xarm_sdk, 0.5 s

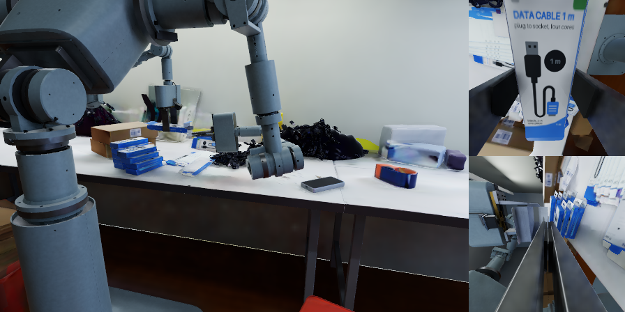R 414 -79 163, 0 100 -10, 2 -10 -99, 0. L 414 36 186, 0 0 -100, -100 -1 0, 62. Camera -647 -542 382, 93 26 -26, 27 -96 0
right.set_servo_cartesian([414.1, -79.0, 162.6, -95.7, -1.0, 0.3])
right.set_gripper_position(0)
left.set_servo_cartesian([414.4, 35.7, 185.5, -179.8, 0.1, -89.4])
left.set_gripper_position(595)

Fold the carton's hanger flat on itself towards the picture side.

right.set_servo_cartesian([413.9, -65.8, 155.4, -111.0, -1.1, 0.4])
left.set_servo_cartesian([414.4, 35.7, 185.5, -179.8, 0.1, -89.3])
left.set_gripper_position(464)
